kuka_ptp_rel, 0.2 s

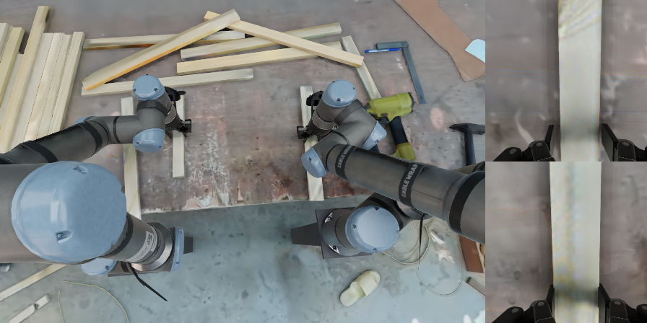R joints -58 -87 -145 -39 90 36, 339 -297 18, -1 -1 -100, -7 -100 1, 47. L joints -93 -98 -133 -39 90 -3, 401 203 19, 0 0 -100, 0 -100 0, 55. Camera -3 -24 895, 30 -1 -95, -8 -100 -1

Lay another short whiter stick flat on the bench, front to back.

R: PTP_REL {A1 -0.91, A2 1.26, A3 3.58, A4 -4.52, A5 0.09, A6 -0.91}
R: GRIP(7.1)
L: PTP_REL {A1 0.39, A2 1.46, A3 3.29, A4 -4.88, A5 0.02, A6 0.39}
L: GRIP(79.6)
